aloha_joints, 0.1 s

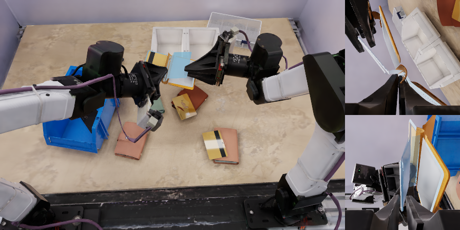R joints 9 102 42 61 -67 90, 327 -79 206, 24 97 0, 1 0 -100, 8. L joints -38 85 49 7 24 115, 328 -8 191, 36 -82 -45, 0 48 -88, 0. Camera -119 -15 702, 53 -2 -85, -4 -100 0
[-0.670, 1.489, 0.856, 0.127, 0.426, 2.004, 0.00, 0.158, 1.787, 0.733, 1.067, -1.164, 1.567, 0.09]

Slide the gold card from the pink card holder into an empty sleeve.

[-0.660, 1.457, 0.881, 0.141, 0.420, 2.024, 0.00, 0.158, 1.801, 0.737, 1.052, -1.163, 1.569, 0.05]
